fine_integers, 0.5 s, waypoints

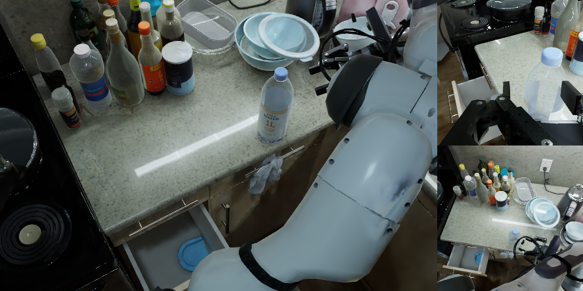R 582 -148 251, -12 92 -38, 99 11 -4, 62. Camera -118 73 1030, 55 0 -83, 1 -100 0
58151,-14839,25091,-14018,-15269,-8931,6238

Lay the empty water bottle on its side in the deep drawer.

61041,-12675,26352,-13635,-14852,-9802,6162
